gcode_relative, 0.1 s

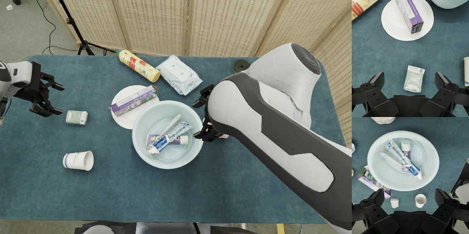R 377 -47 272, -3 47 -88, -100 -5 1, 85. L 471 426 156, 12 -43 -89, -98 -20 -3, 85. Camera 144 4 860, 38 1 -93, 6 -100 1

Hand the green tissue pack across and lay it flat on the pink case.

T2 G91 G1 X-0.3 Y12.0 Z-9.2 A-0.2 B-0.1 C-1.8 S85.0
